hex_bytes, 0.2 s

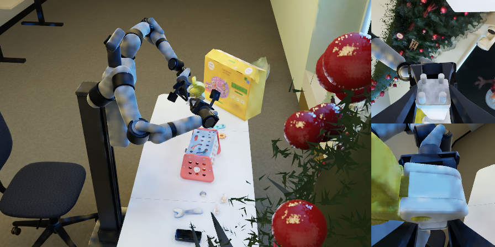R 38 923 1530, -47 -1 88, 67 65 36, 32. L 17 931 1554, 25 32 -91, 70 59 40, 35. Camera 1342, 0 56 83, 100 0 0

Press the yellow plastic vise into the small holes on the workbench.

83F82274674D71D6D8FFF79C8488AD834717952FFF
